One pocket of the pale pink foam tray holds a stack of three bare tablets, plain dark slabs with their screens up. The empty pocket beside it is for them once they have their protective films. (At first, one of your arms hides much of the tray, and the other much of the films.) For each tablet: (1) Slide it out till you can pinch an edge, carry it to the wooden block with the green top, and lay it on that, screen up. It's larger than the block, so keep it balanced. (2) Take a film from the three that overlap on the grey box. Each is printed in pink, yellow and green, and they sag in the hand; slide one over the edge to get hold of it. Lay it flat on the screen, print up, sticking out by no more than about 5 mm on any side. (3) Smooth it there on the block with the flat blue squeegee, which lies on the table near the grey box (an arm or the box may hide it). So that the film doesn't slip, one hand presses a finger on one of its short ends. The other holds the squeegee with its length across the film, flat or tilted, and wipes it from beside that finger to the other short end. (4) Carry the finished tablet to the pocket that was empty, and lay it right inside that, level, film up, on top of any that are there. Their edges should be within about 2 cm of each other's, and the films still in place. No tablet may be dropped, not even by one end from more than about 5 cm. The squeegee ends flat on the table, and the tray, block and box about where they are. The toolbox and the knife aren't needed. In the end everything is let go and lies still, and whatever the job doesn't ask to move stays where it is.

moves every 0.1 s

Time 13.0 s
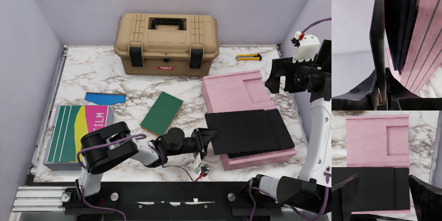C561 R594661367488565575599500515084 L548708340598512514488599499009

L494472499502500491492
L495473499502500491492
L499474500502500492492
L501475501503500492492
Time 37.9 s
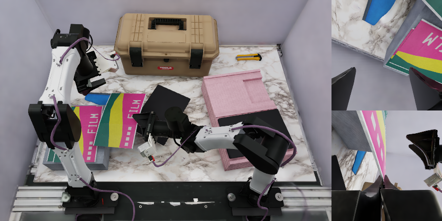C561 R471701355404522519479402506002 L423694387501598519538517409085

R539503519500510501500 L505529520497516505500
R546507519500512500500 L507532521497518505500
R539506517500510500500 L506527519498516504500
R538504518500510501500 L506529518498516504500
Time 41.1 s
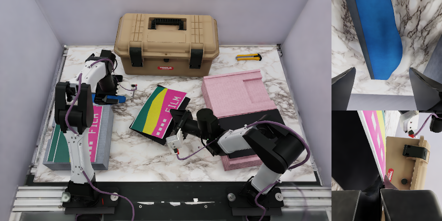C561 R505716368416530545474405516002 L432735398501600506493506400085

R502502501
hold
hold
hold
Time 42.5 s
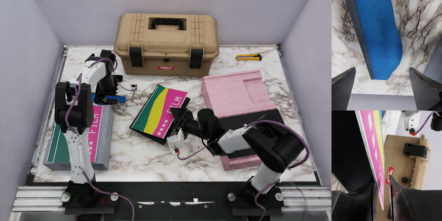C561 R506717369416530546474405515026 L432735398500600506492506400085

R498500499500499500540
R499500499500500500524
R499499499500500500540
R499499499500500500525
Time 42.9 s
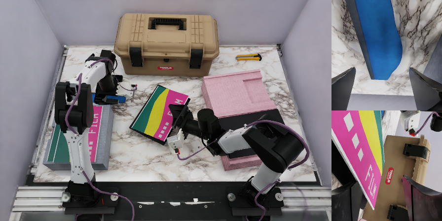C561 R505717369416530545474405514072 L432735398500600506492506400085

R512497493500500500518
R525495486
R525495486
R519480487
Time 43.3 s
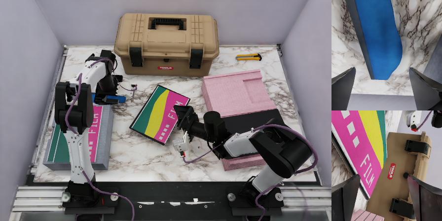C561 R511717366416530546474405515081 L432735398500600506492506400085

R508470488500500500500
R495481478496502496475 L500503501
R483494470494504493475 L500506502
R475511468491506490481 L500508503
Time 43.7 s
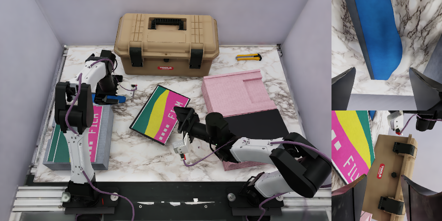C561 R508707359415529544474404512058 L432735398500600506492506400085

R474520472489509488473 L500509503
R478517479490513489474 L501509503
R478514482492515490481 L500508503
R486514488493513492500 L500506504
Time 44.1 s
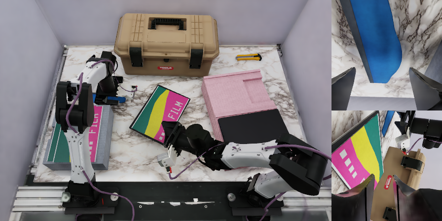C561 R498710349418538543466408518032 L432737397500600505492505400085

R490517494494513493481 L500506504
R492516499495512494481 L500506504
R489514500496511496486 L500507503
R488510497497508497500 L500506503
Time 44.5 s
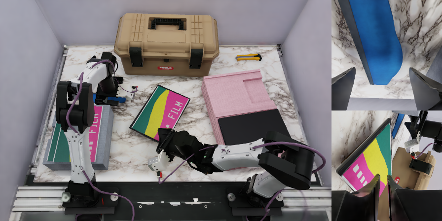C561 R493717346425547547461412525014 L432738397500600505492505400085

R492508501498507499493 L500506503
R495507505499506500493 L500506504
R495506506500505500500 L500506503
R494504506500505502500 L500506503
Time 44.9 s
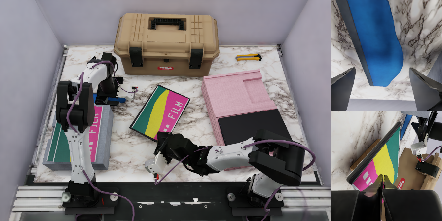C561 R492722346428551548458414528003 L432739398500600506492506400085

R491499506501504503500 L500506503
R490495506501504505500 L500505503
R491494506501503505496 L500505503
R492493505501503505500 L500506503
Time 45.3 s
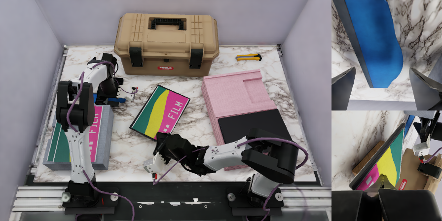C561 R491724346429551548458414528000 L432740398500600506492506400085

R493492504501503504500 L500506503
R494492504501503504500 L500505503
R494491504501503504500 L500504503
R495491504501503504500 L500503503
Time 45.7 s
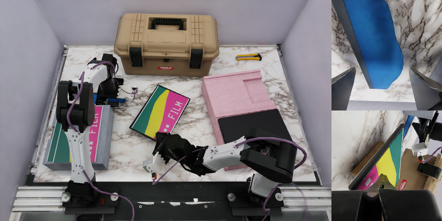C561 R490724347428550548458413528000 L432740398500600506492506400085

R495492503501503503500 L500503503
R496492503501503503500 L500503503
R497495502500502502500 L500503503
L500503502
